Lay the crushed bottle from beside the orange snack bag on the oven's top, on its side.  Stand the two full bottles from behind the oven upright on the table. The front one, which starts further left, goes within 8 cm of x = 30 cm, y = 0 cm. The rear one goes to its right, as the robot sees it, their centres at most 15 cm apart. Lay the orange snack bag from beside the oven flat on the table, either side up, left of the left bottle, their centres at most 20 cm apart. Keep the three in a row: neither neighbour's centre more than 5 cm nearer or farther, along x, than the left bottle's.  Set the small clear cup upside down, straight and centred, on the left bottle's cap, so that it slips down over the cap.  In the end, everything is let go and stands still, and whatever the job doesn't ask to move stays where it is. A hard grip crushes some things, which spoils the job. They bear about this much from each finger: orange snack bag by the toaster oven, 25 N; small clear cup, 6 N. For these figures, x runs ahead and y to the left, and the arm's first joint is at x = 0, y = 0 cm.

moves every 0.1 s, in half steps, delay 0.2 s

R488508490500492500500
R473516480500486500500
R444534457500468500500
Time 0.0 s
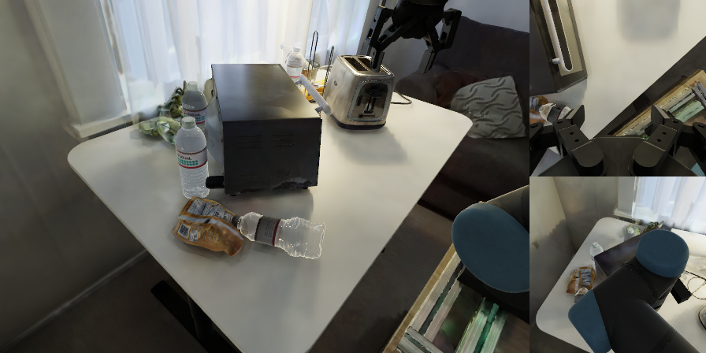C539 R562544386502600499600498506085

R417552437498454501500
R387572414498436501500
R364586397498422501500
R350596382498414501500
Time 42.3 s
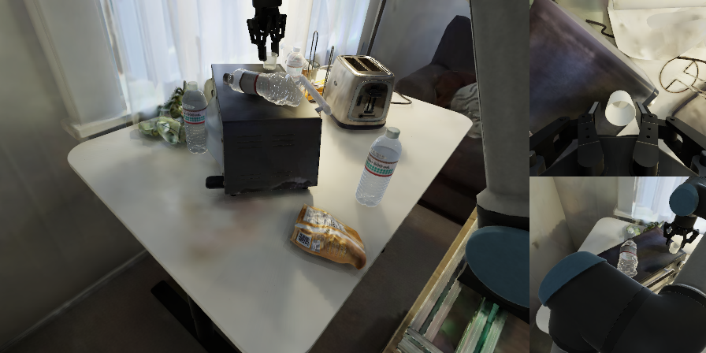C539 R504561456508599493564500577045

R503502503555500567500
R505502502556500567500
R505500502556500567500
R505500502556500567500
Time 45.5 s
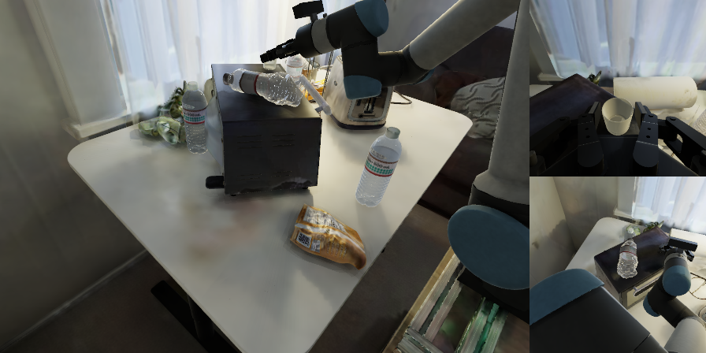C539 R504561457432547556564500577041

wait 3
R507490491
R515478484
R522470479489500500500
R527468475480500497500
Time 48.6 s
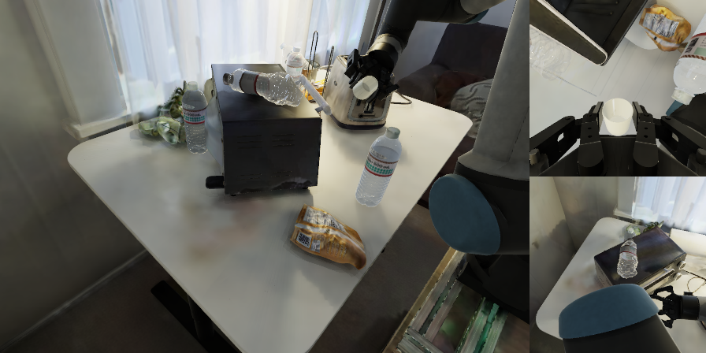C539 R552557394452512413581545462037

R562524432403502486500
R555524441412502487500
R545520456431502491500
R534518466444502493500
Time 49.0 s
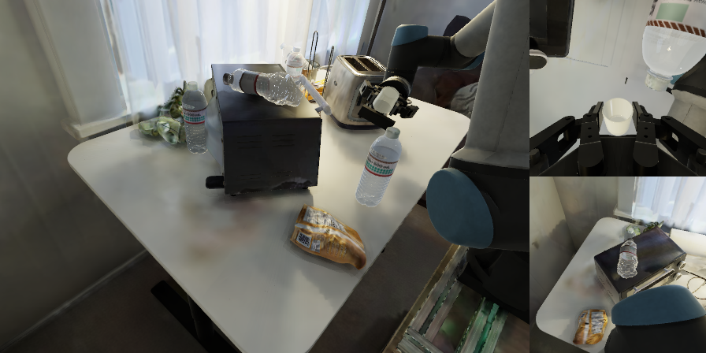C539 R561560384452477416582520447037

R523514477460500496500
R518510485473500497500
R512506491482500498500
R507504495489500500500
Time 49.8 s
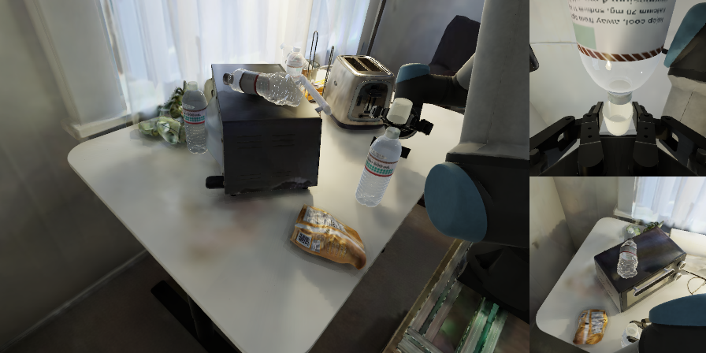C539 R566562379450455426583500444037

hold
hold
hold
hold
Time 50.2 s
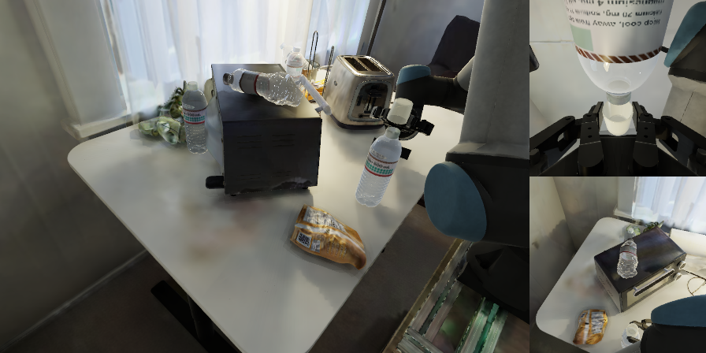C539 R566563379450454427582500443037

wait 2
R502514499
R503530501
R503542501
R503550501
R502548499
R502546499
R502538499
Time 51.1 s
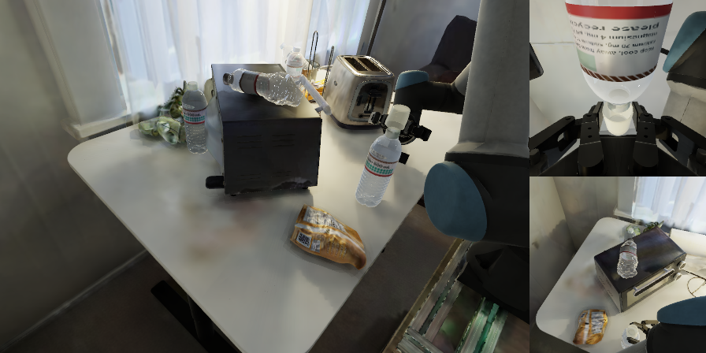C539 R566567379449454427582500443037

R502530499
R502522499
R502514499
R502508499
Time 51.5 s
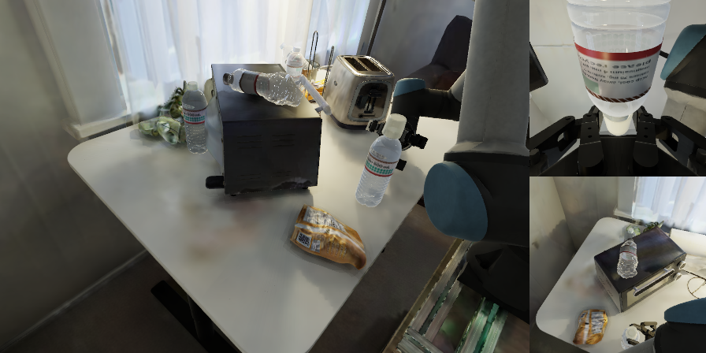C539 R566571379449454427582500443037

R502504499
R500502500
R500502500
hold
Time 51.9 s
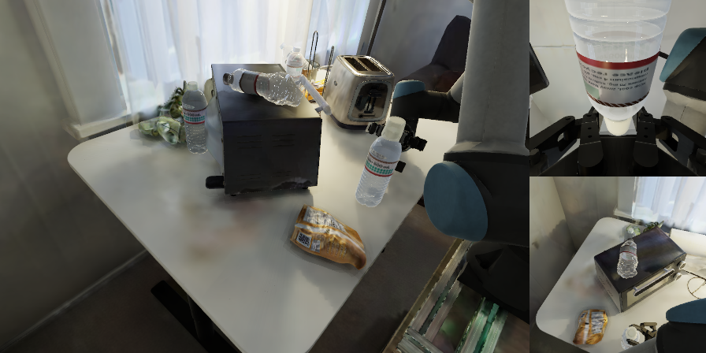C539 R566572379449454427582500443037

R500500500500498500521
R500500500500500500521
R500500500500500500521
R500500500500500500520
R500500500500500500507
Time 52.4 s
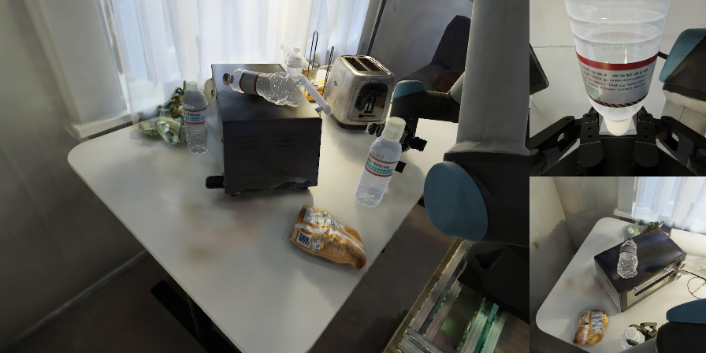C539 R567573379450454427582500443044

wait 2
R510492516
R521486533
R527478545501500497500
R532474552
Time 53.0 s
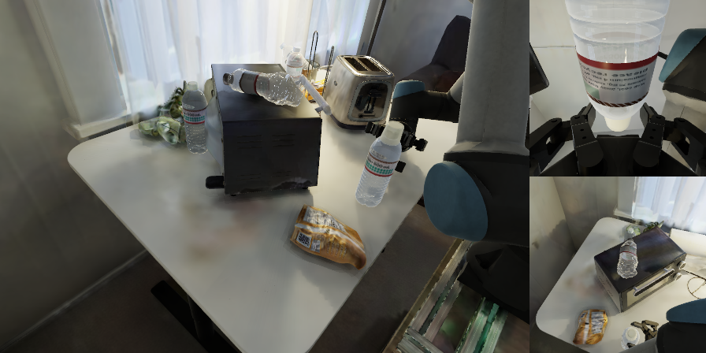C539 R567572379450454427582500443058

R525468561510504486500
R515462569517506477500
R494458570524508468500
R475456571529510462500
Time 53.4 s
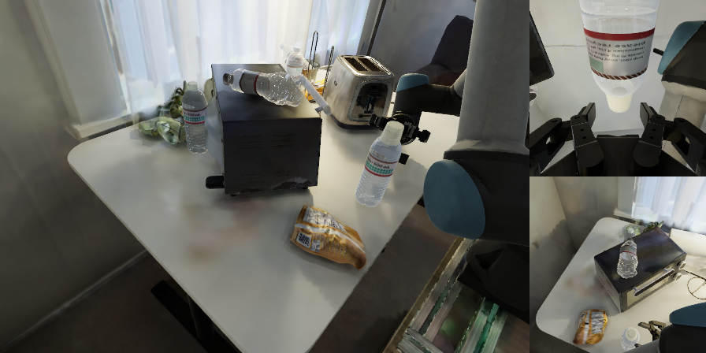C539 R570570385449456426582499443058

R449452565531512457500
R429450562533512456500
R399446563537514450500
R376442563540516447500
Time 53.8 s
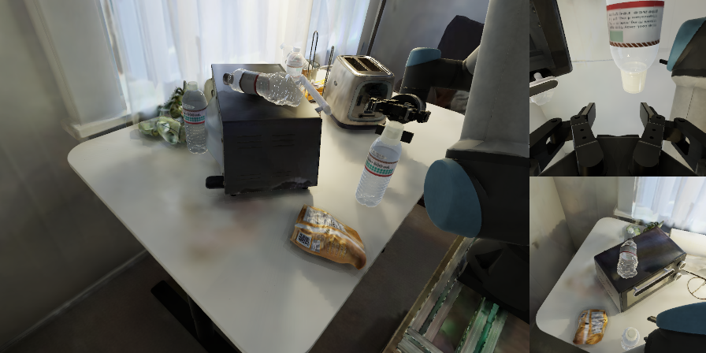C539 R568565393441473424580493440058

R345436565546518439500
R322432567549518435500
R303430568551520430500
R293428568553520429500
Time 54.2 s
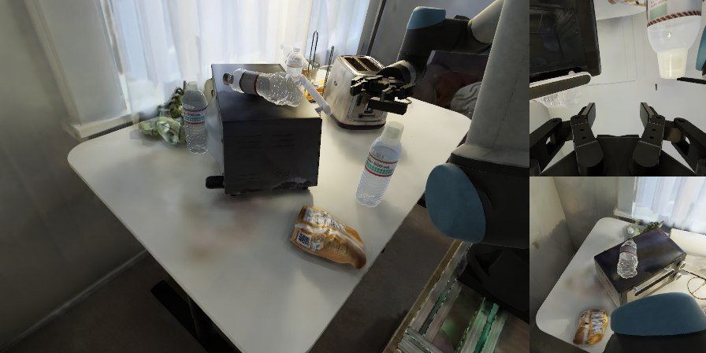C539 R556560400434495425575487435058

R286430566555520429500
R283430565555520429500
R280434562555520431500
R277436561555520431500
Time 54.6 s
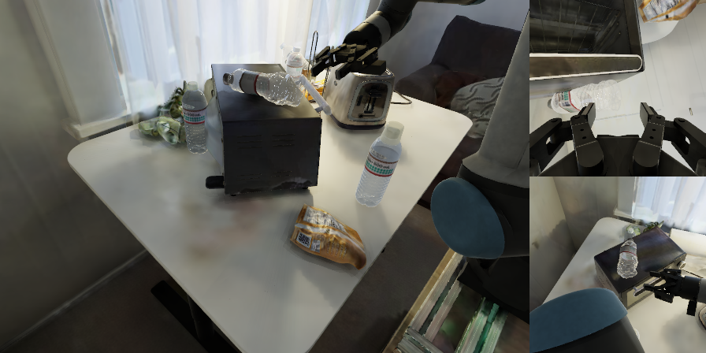C539 R530553410434536434563479425058

R274448557555522431500
R271458554557522430500
R276478550555522431500
R281492547555522431500
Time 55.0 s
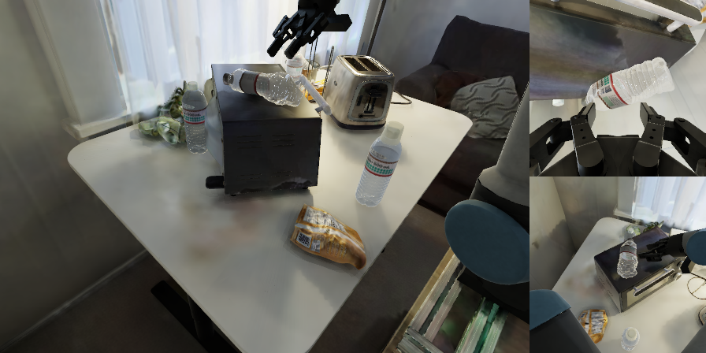C539 R504547417446568450551479417058

R301506539551520436500
R323516533547518442500
R350526525543516448500
R370534522540514451500
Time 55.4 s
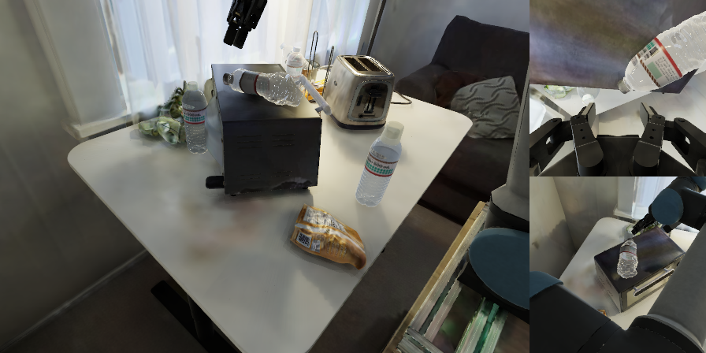C539 R479546423467590472539486409058

R395548517536512453500
R416558514535512455500
R441558509527510464500
R461554504520508473500
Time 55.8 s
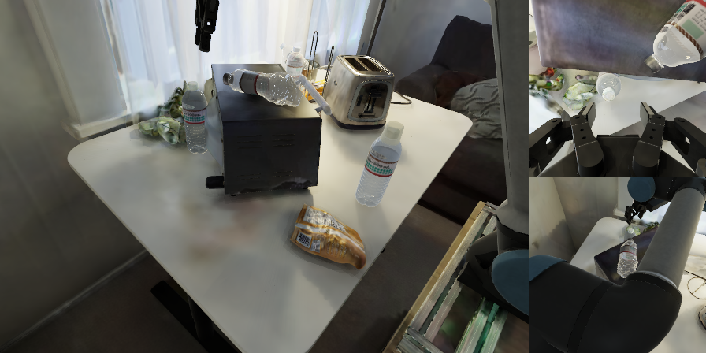C539 R463550426486598489531494405058

R477542500513504483500
R487532499507502489500
R493520498502500495500
R496512500
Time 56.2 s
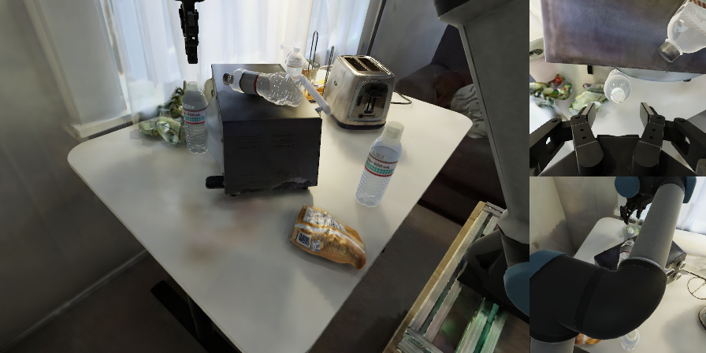C539 R457556427498600499527499404058

R497508499
R497504499
hold
hold
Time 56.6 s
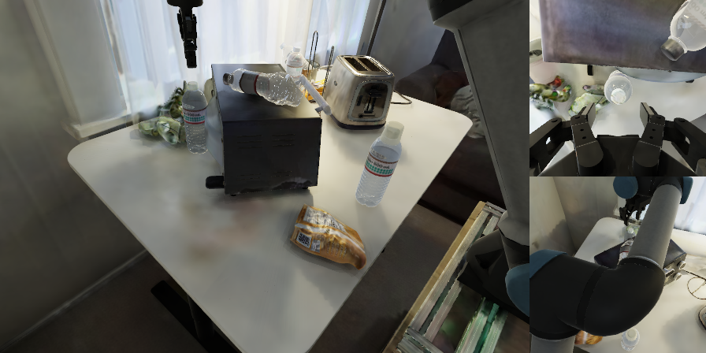C539 R456558428500600500527500404058

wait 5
R502514499500510500500
R502528499500520500500
R501544497500530500500
R501554497500536500500
R501564497500530500500
R503570497500522500500
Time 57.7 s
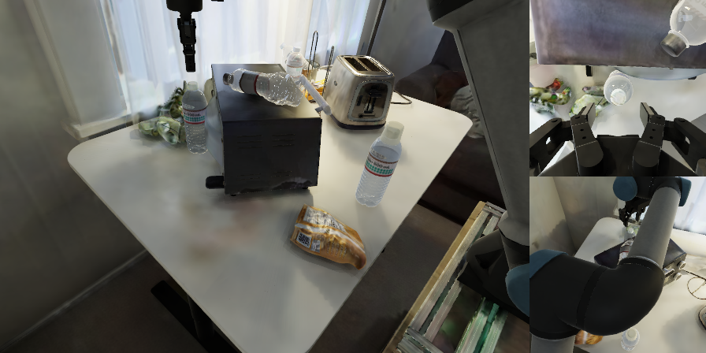C539 R456561427500600500521500402058

R503568497499512498500
R504562499499506498500
R504550499
R502538499
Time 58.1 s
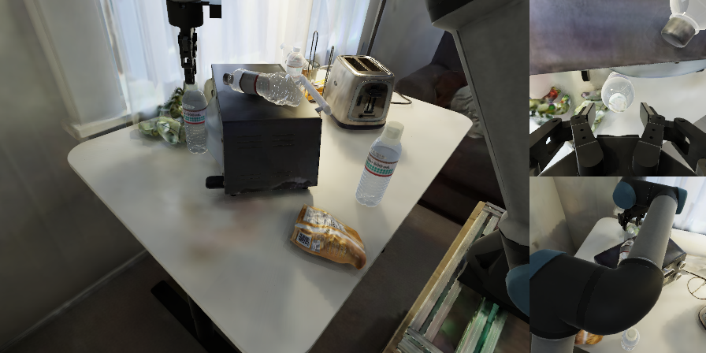C539 R456568427500600500511500401058

R502526499500502500460
R502516499500502500460
R504510499500502500460
R504506499
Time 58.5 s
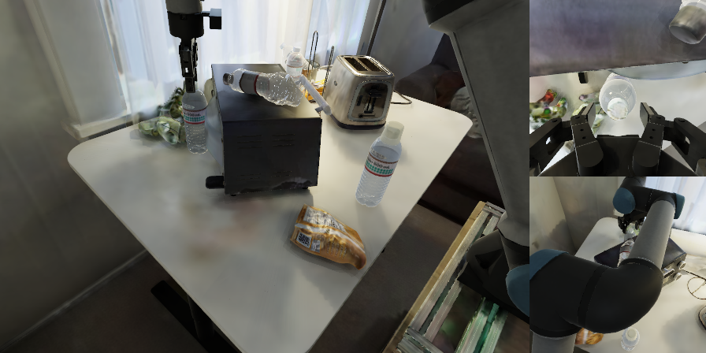C539 R456573427500600500510500401058

R504504499499500498466
R502502499499500498479
R502500499499500498485
R502500499499500498485
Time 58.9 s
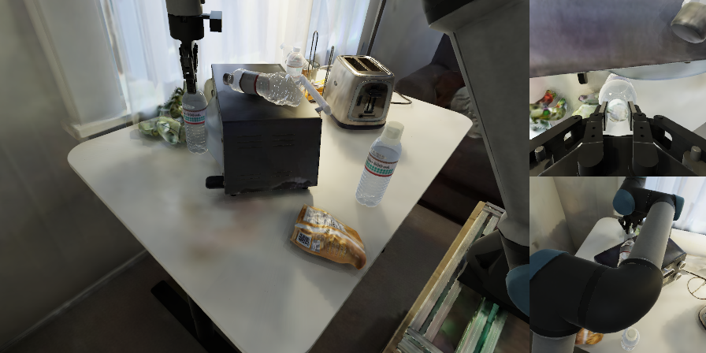C539 R456574427500600500510500400025

R502502499500500500485
hold
R497482492
R493462488
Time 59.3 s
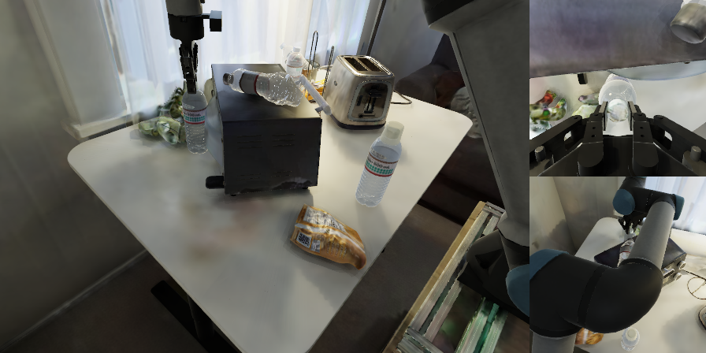C539 R456574427500600500510500400025

R482416475
R472374465
R464330460
R458298456
R467284457
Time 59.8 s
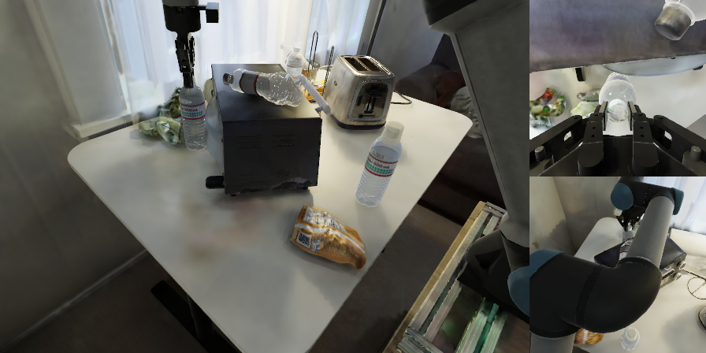C539 R455570425501600499510499400025

R479282459
R510292464
R540302468
R580310479
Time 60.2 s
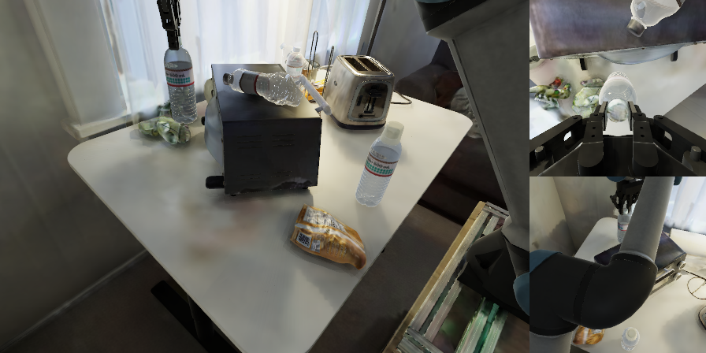C539 R450543420500600499510499400025

R611316489
R641322501
R662330511
R682352514
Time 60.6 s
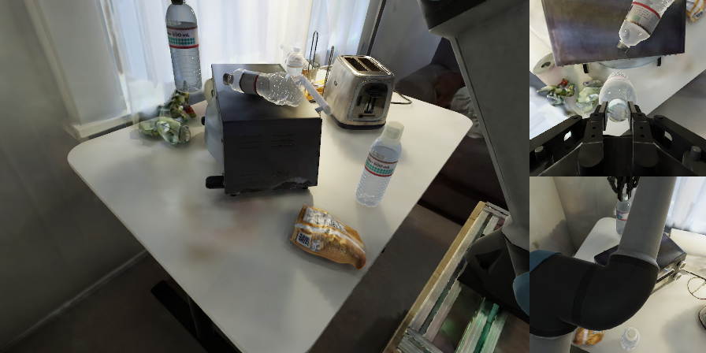C539 R458522417501600499510499401025

R695374514
R710412508
R720444502
R727480491
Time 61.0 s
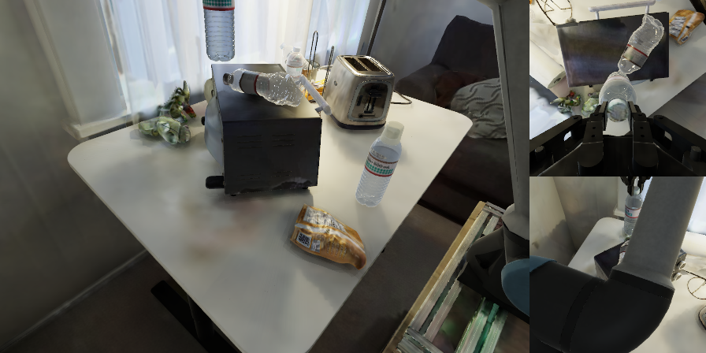C539 R478505418501600499510499401025

R729508486
R728532478
R726548472
R720564468
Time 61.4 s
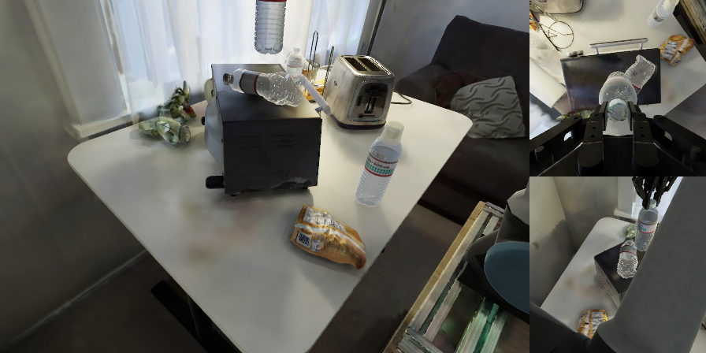C539 R504501418501600499510499401025

R717574463
R707592460
R700606458
R686624455
